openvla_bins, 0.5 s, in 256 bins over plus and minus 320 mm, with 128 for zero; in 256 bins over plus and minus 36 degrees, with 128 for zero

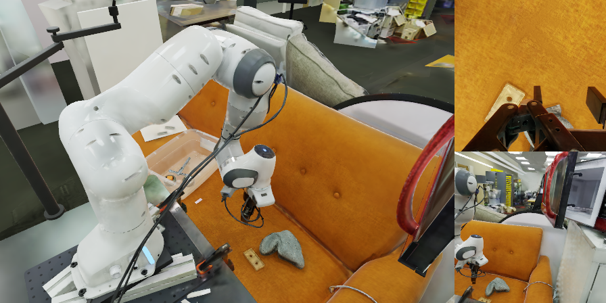R 82 257 1128, -10 76 65, 44 -55 71, 52. Camera 1030, 0 -78 -63

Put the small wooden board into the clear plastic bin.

143 166 102 124 189 186 153
